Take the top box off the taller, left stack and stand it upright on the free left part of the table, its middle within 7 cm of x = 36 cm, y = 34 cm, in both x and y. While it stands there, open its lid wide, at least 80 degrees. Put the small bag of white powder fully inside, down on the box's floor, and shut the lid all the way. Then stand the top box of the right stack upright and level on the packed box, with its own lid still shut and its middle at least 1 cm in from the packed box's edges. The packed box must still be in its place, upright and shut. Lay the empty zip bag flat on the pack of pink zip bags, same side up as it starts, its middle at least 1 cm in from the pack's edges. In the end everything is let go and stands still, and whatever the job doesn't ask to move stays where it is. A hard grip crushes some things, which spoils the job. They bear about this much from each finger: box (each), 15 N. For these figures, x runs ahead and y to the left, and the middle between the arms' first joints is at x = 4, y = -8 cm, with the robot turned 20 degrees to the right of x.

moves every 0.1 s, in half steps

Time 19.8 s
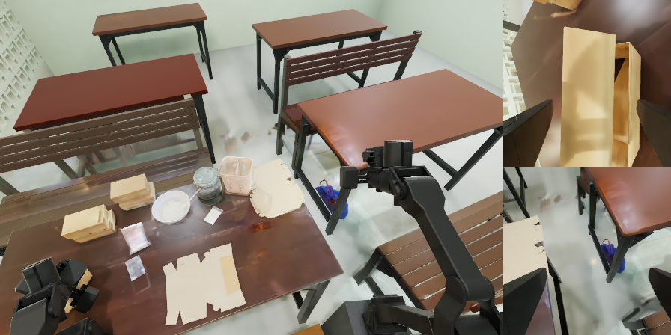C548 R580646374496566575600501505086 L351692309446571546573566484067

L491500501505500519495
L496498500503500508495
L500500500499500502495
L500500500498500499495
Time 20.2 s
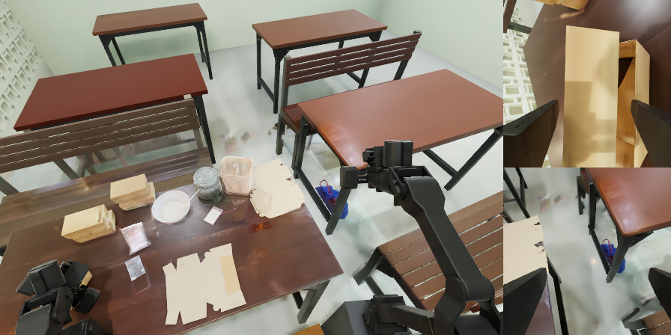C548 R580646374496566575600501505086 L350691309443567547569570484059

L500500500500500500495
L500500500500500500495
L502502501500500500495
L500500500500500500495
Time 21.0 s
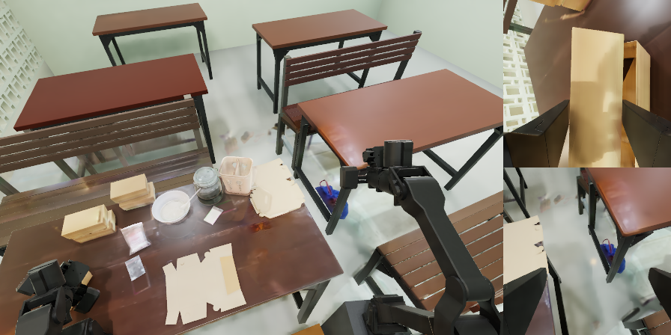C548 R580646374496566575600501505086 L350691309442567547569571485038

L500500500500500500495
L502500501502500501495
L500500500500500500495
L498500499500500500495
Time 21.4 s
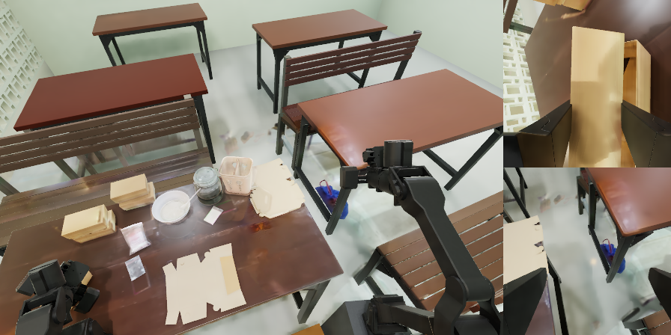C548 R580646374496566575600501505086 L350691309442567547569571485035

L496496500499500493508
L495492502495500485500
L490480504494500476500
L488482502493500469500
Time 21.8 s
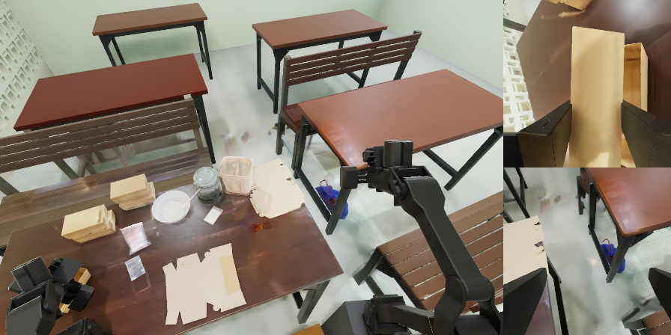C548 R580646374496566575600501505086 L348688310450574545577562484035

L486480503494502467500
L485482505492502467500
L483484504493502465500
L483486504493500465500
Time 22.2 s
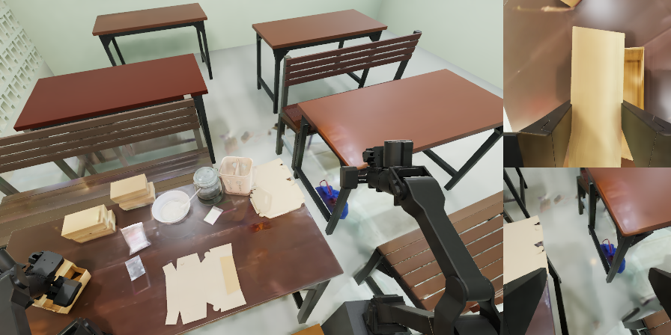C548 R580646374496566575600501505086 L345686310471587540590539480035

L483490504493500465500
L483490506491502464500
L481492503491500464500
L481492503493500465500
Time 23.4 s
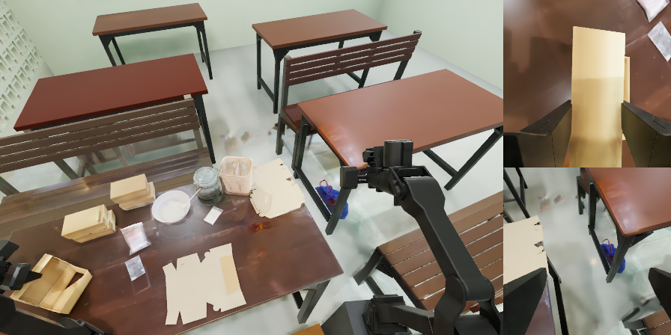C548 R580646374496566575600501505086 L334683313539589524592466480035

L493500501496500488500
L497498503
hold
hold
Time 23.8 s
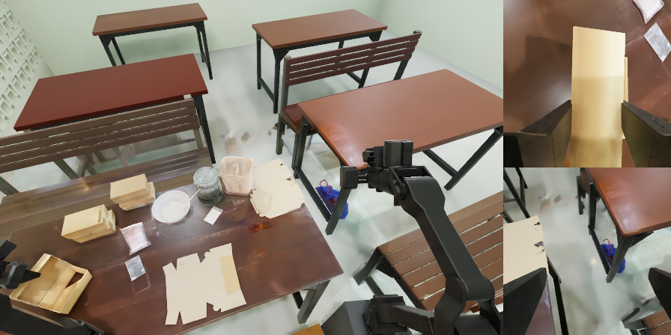C548 R580646374496566575600501505086 L334683313542588523591463480035

L498500499502500501514
L498500499502500501513
L500500500500500500505
hold
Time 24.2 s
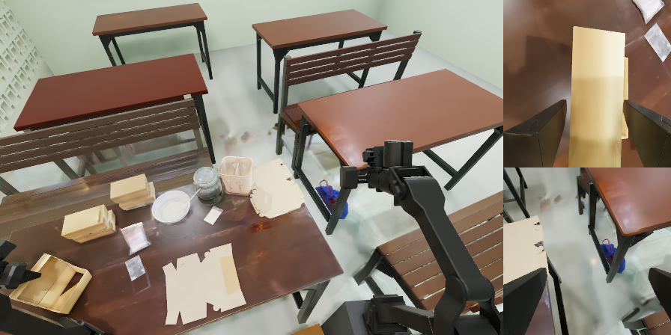C548 R580646374496566575600501505086 L334683313542588524590463480047

hold
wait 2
L497496501500500504505
L497490501503500510505
L496482500504500517511
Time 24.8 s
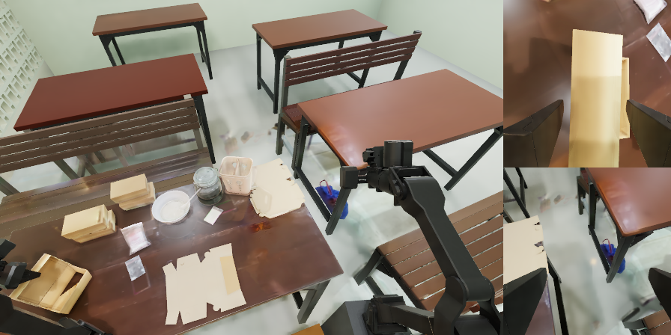C548 R580646374496566575600501505086 L333682313537589525592467479054

L496478500504500521508
L493476501506500524512
L493476501506500524507
L495474502504500517507
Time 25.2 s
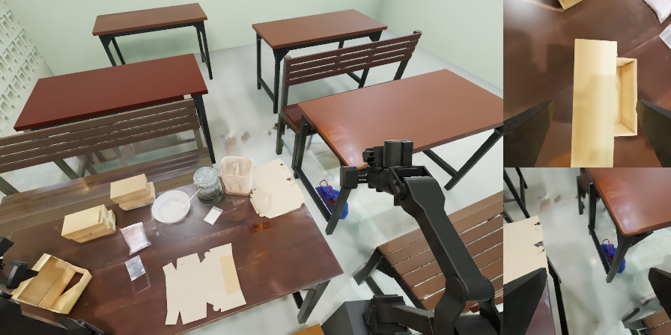C548 R580646374496566575600501505086 L332677313523593528596483478069

L497474501502500512500
L498478499
L500484500
L500490500
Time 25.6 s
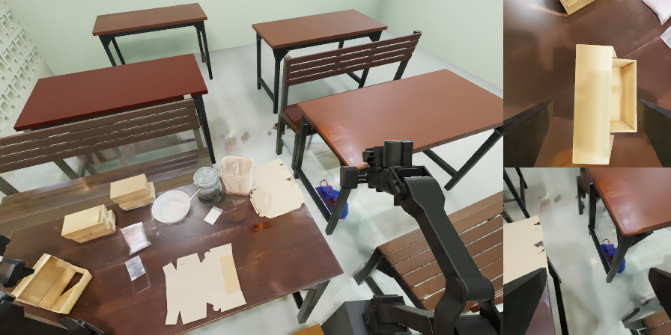C548 R580646374496566575600501505086 L332673313520594529597486478070

hold
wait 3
L501502503
L501504509
L503506519496500500500
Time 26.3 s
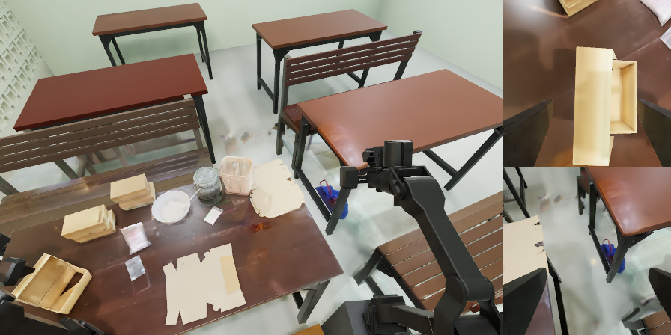C548 R580646374496566575600501505086 L332673314520594528597486478070

L505510530492500503500
L508512540490500504500
L510514549490498504500
L516516558491498507500
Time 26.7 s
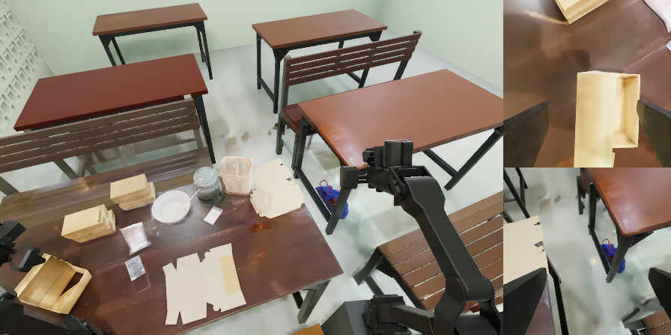C548 R580646374496566575600501505086 L334675323517596521597488479070

L523518567490498509500
L529518574491498512500
L538518582493496512500
L549518588495494513500
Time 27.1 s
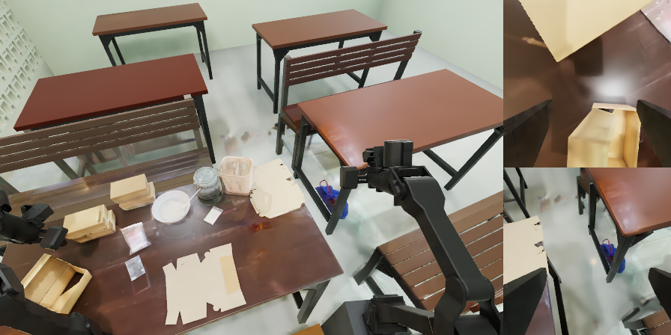C548 R580646374496566575600501505086 L341679338509598516598494482070

L560518593497494514500
L574518596500494515500
L587516595505494515500
L601514592509494514500
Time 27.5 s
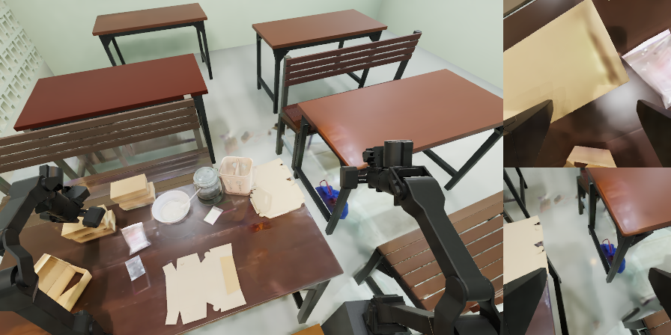C548 R580646374496566575600501505086 L357683357498599516599504485070

L614512586513492511500
L625512580515492510500
L638512570519492507500
L647510558520492504500
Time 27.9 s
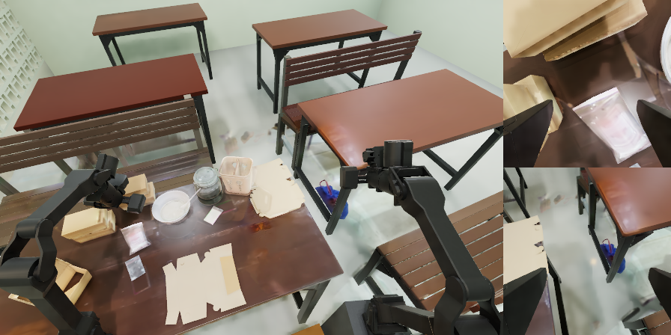C548 R580646374496566575600501505086 L383686373490596526599513491070

L650508545522492500500
L653506533522494498500
L653506520524494494500
L650504508523494492500
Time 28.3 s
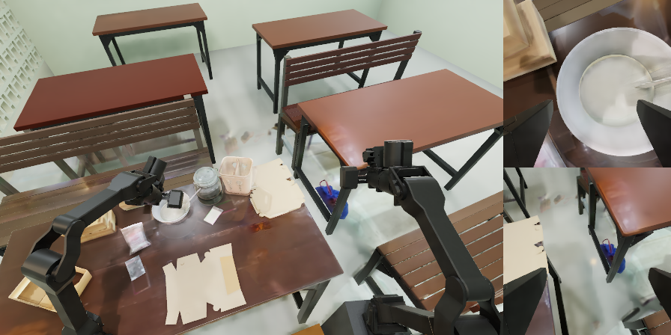C548 R580646374496566575600501505086 L414688378490591540599512497070

L641502496522494489500
L630500487520496488500
L620500481518496488500
L606500478513496488500
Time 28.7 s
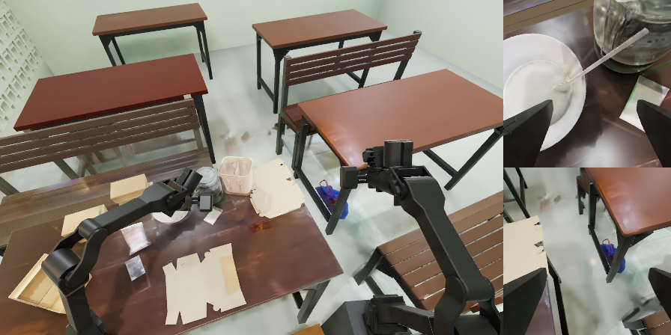C548 R580646374496566575600501505086 L440688375495586552600505501070

L589500477511498487500
L568500480511498489500
L550500483507500492500
L529500488
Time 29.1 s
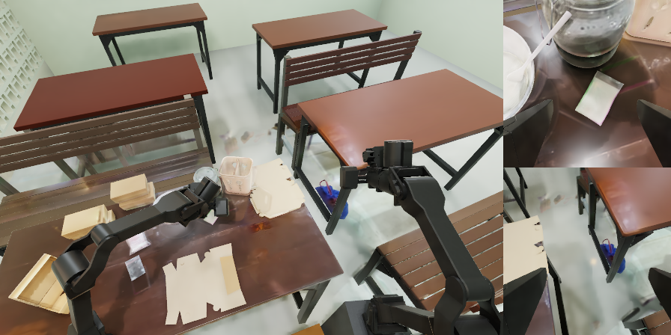C548 R580646374496566575600501505086 L453688372500582557600499502070

L509502495
hold
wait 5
L501508503500500500496
L500514506
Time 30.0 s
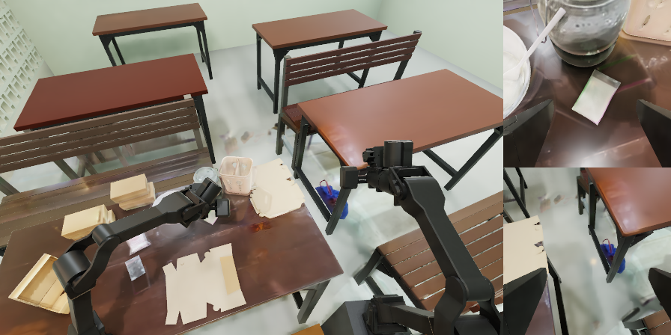C548 R580646374496566575600501505086 L453689372500582557600498502066

L503520510500498500490
L503524510500500500495
L504524510500500500489
L502524512500500500494
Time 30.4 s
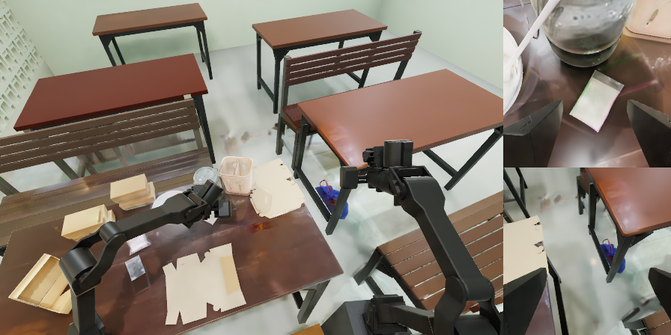C548 R580646374496566575600501505086 L453694374499582557600499503051

L504524510500500500489
L504524510500500500494
L501514507
L501512507500500500493
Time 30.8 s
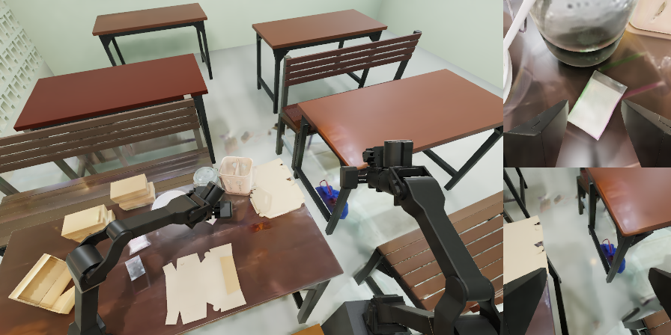C548 R580646374496566575600501505086 L454698375499582557600499503038

L501516507500500500490
L501516507
L501516507500502500492
L501514507500502500491
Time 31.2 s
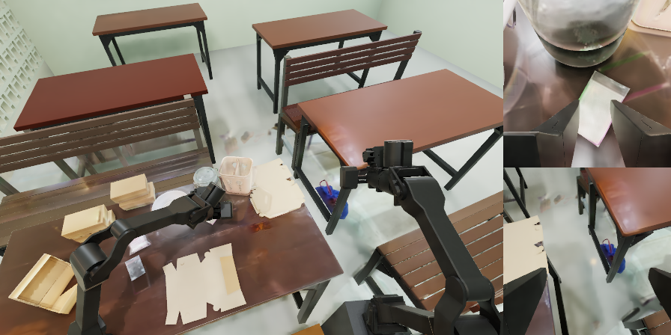C548 R580646374496566575600501505086 L454701377499582557600499503025

L501516507
L500510504
L503508503500500500492
L500510504500500500492
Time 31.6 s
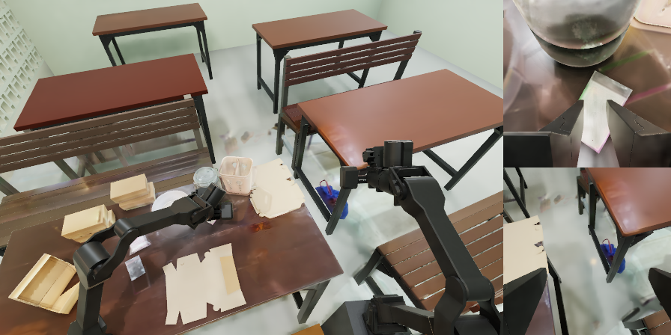C548 R580646374496566575600501505086 L454704378499582557600499503018

L502510505
L500508504
L501510503
L501506503
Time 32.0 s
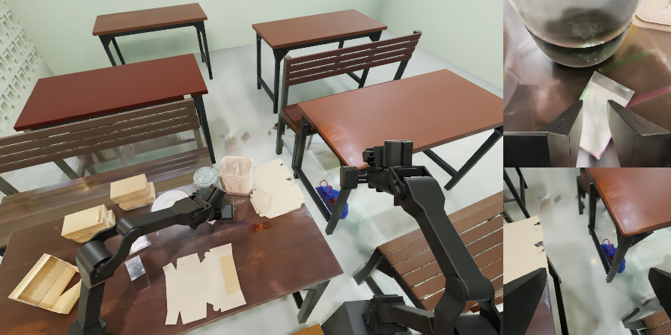C548 R580646374496566575600501505086 L454705378500582557600499503019

L501506503500500500493
L501506503500500500493
L500508504
L501508503
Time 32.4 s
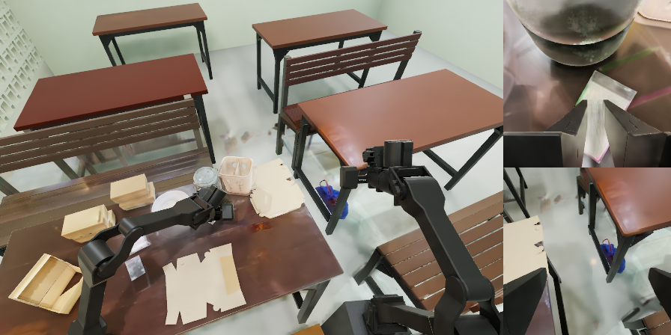C548 R580646374496566575600501505086 L454707379499582557600499503012

L500508504
L501506503
L501506503
L502508501
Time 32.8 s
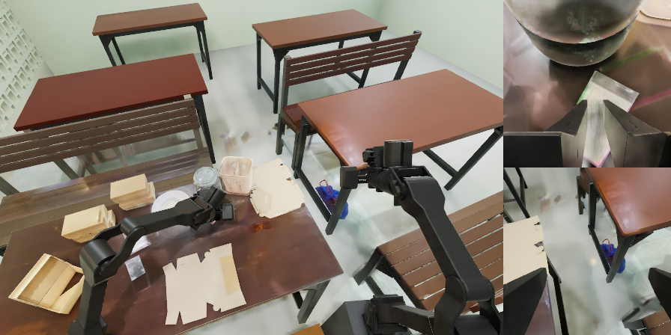C548 R580646374496566575600501505086 L454708379499582557600499503012

L502508501
L500506500
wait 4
L500504500
L504506495
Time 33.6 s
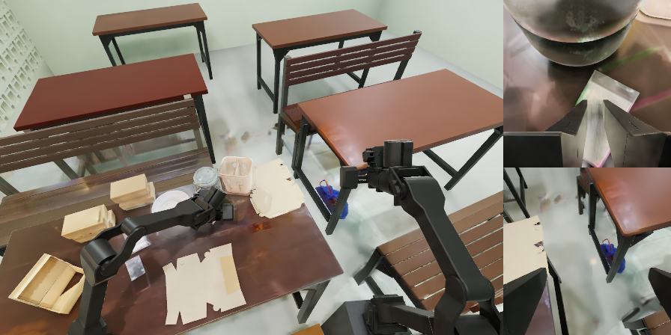C548 R580646374496566575600501505086 L455709380500582557600498503012

L508508490500502500500
L515506484500504500500
L520506478500506500500
L513504484
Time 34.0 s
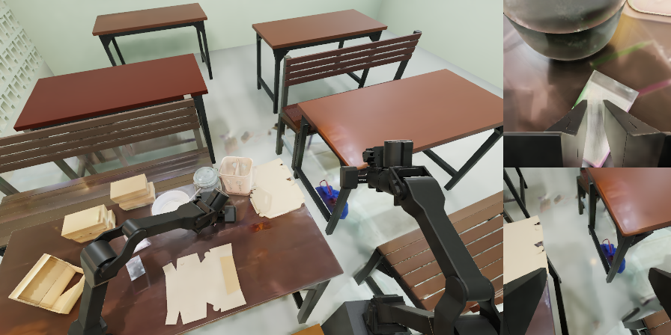C548 R580646374496566575600501505086 L457709378501581559600498501012

L510502485497504501500
L511502483497504501500
L512502485
L505494487
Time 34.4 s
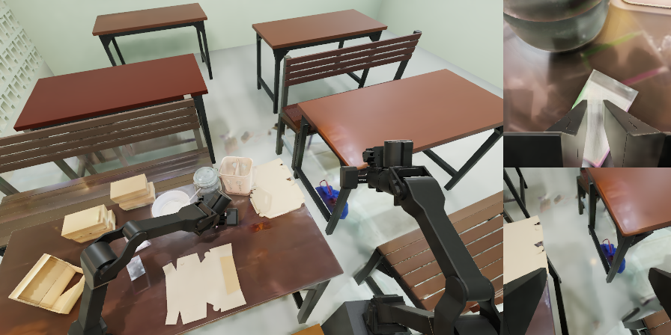C548 R580646374496566575600501505086 L459709375502582558600499499012

L501484487
L500478485498502499515
L500474485500502500515
L499472487501500498540
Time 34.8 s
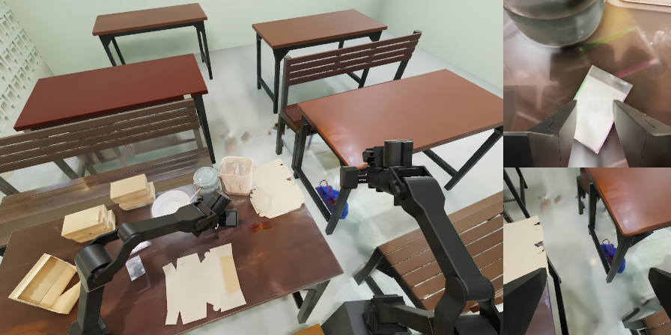C548 R580646374496566575600501505086 L459705372502583556600499497035

L499474487501498498535
L501478487501500498540
L500482489500500500523
L500488496502500501511
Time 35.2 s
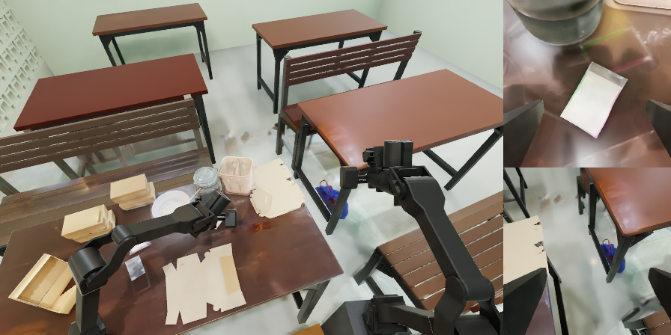C548 R580646374496566575600501505086 L459702369502583556600499498085

L500492500
L502496501
hold
L502496501
L501496503
L499496502
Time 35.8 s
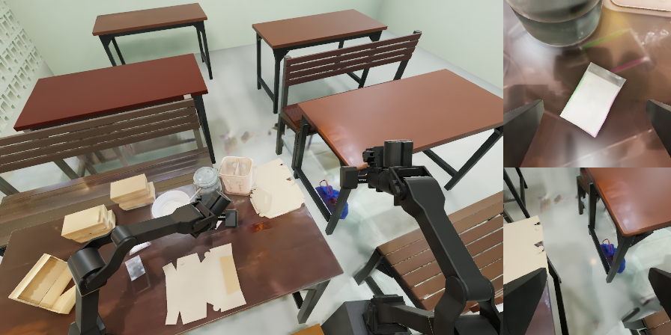C548 R580646374496566575600501505086 L459701369503582557600499497085

hold
hold
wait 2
L498502495502504501500
L490508481509514499500
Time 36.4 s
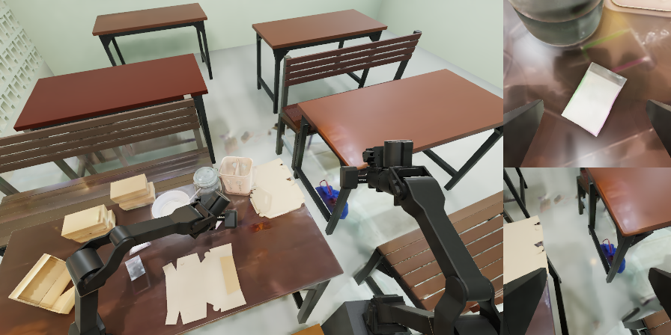C548 R580646374496566575600501505086 L458702369504581558600499496085

L484510470515522500500
L485510473513520499500
L493504486507510499500
hold
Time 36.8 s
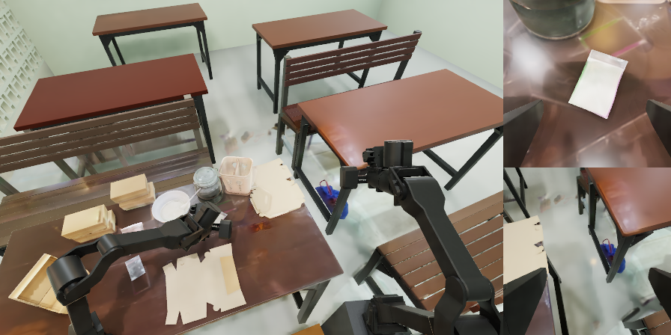C548 R580646374496566575600501505086 L456703365511577563599499485085

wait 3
L501504503
L503506508
L503512514500502500495
L503516519500504500495
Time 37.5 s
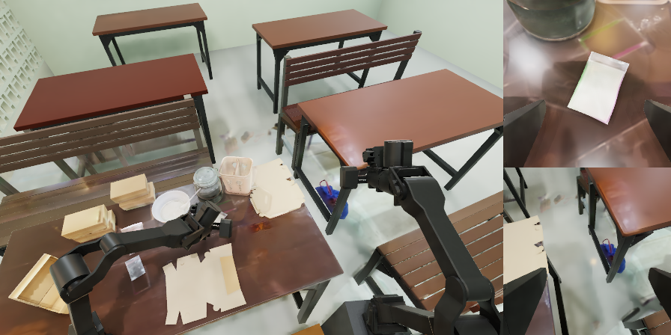C548 R580646374496566575600501505086 L456705366511577563599498484080

L505518519500504500495
L506520517
L504520517502502501500
L502520516
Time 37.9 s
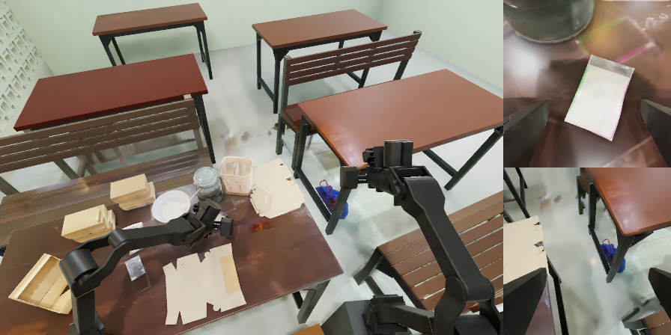C548 R580646374496566575600501505086 L457709370512577563598498483076

L503516510
L502512505
L503506503
L501506503
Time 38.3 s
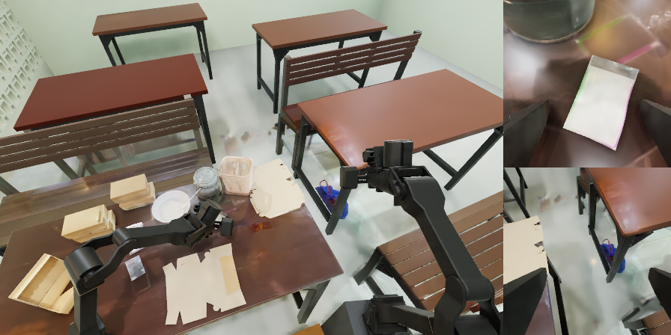C548 R580646374496566575600501505086 L457710371512576563598498483076

L501506503
L500508500
L500506500497500501495
L500506500497500501495
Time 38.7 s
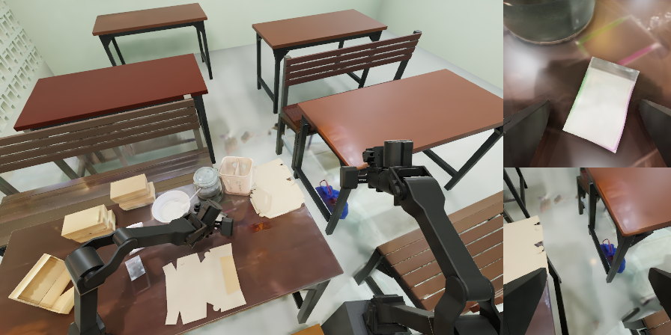C548 R580646374496566575600501505086 L457710372512576564599499483071

L500506500499500502495
L503506499500502500495
L498504499500500500495
L499504497498500499495
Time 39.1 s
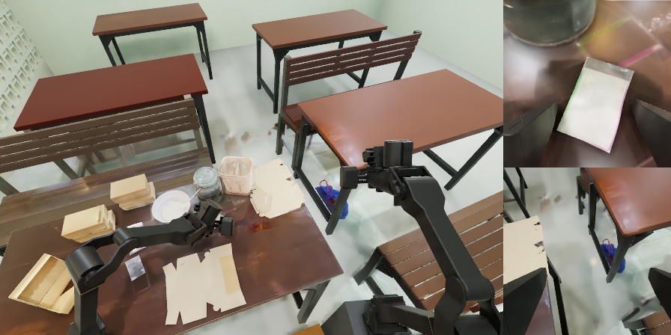C548 R580646374496566575600501505086 L457710372512576564598499483063

L504500495498502499495
L500500496499500502495
L504502495500502500495
L501502498500500500495
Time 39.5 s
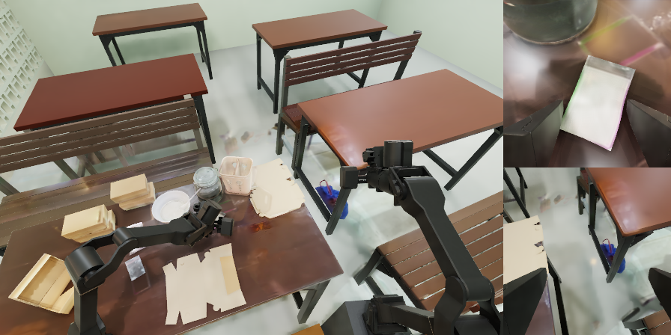C548 R580646374496566575600501505086 L457710372512576564599499483052

L501502498498500499495
L501502498498502499495
L498502499499500502495
L500498494500500500495
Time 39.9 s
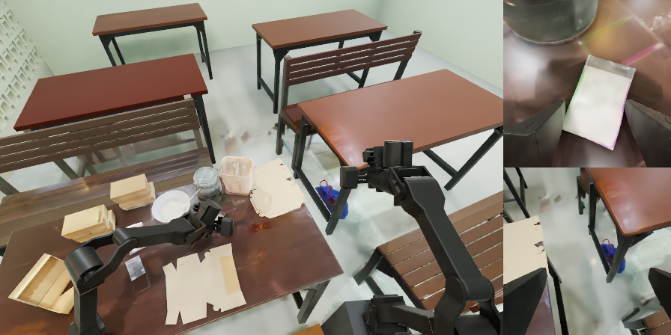C548 R580646374496566575600501505086 L457710371512576564599499483049

L501490492500500500495
L496486488500500500495
L496480488500500500508
L494476487
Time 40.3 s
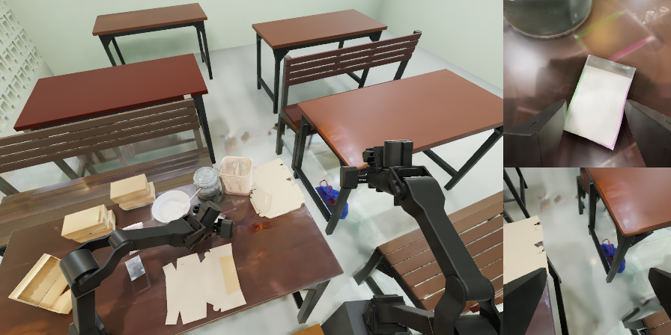C548 R580646374496566575600501505086 L457709368513577562598499482047

L494474489
L490476487
L487476489
L485478488
